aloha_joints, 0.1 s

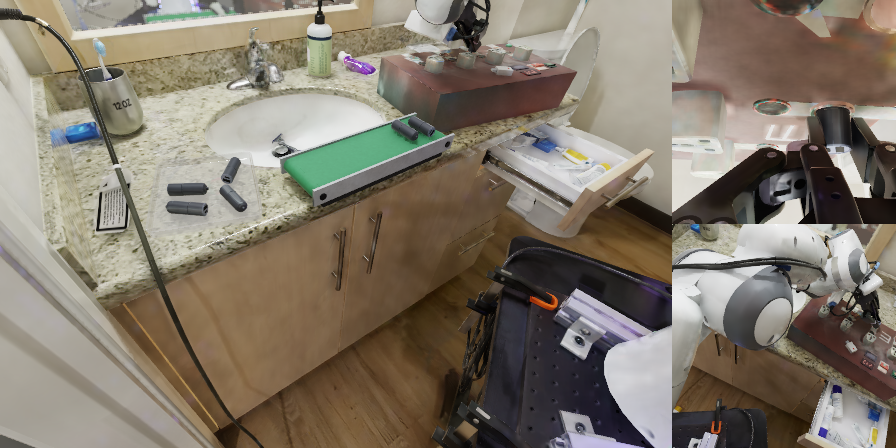R joints -31 48 -24 -77 -36 128 96, 681 412 112, 60 -40 -69, 55 83 -1, 21. Camera -309 314 354, 65 30 -70, 45 -89 4
[-0.543, 0.836, -0.425, -1.341, -0.627, 2.234, 1.683, 0.24]

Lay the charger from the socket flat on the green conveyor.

[-0.541, 0.803, -0.424, -1.343, -0.624, 2.211, 1.657, 0.00]
